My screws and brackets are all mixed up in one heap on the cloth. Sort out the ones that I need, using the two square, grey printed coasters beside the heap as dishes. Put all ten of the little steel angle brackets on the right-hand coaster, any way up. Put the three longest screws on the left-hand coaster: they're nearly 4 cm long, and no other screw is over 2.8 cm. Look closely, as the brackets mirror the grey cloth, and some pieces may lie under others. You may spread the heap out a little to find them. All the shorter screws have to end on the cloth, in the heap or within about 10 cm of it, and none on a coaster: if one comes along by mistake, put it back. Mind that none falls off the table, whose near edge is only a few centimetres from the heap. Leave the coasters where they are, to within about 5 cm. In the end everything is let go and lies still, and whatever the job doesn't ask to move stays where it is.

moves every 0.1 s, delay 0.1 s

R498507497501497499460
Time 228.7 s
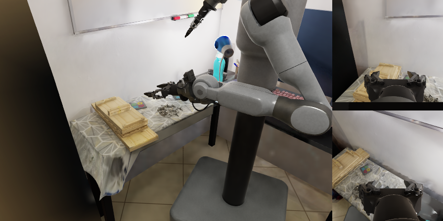C531 R530580583447583517524495597090e637536624 L478619493423528557559499581090e610596400

R496513494501493497460
R493530486502485493460
R489541483504480491460
R487552481507475489460
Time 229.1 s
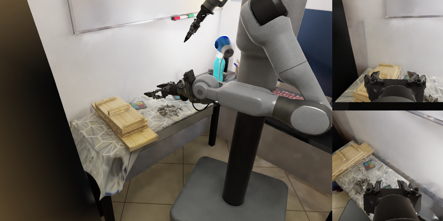C531 R527588579449585511510493599044e634533624 L478619493423528557559499581090e610596400

R482561479509468487472e439404492
R480580476512459482487e409404482
R480593478515453479500e384414469
R483599482517451477500e370438456
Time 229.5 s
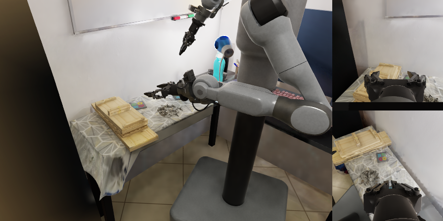C531 R517609566459591496466489594010e610513620 L478619493423528557559499581090e610596400

R484595482517454479500e371471446
R484583478514460482500e387498441
R486573473510466484500
R486559477508472488500
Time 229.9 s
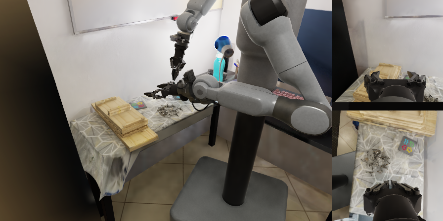C531 R509638559484599497422489562010e573503605 L478619493423528557559499581090e610596400

R487551479506475490500e438517438
R491537485504482492500e456511449
R493525493505488495500
R497512496503495498500
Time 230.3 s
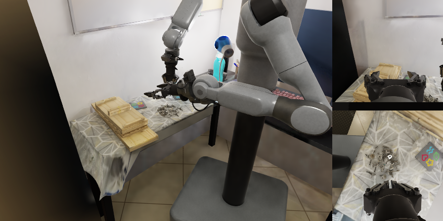C531 R504655552497600500407497536010e552509587 L478619493423528557559499581090e610596400

R500505498
hold
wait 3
R500501498499498500500e500502500
R500502491498495499500e499506502
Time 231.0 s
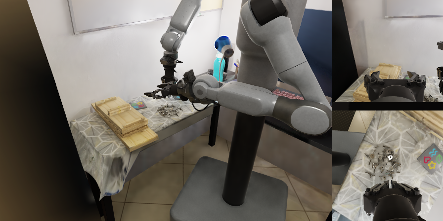C531 R503657551498600501405497532010e549511583 L478619493423528557559499581090e610596400

R500503483498491499500e499512504
R498503474497487499500e499518505
R498503470496484499500e500522507
R496503472496483500500e501525508
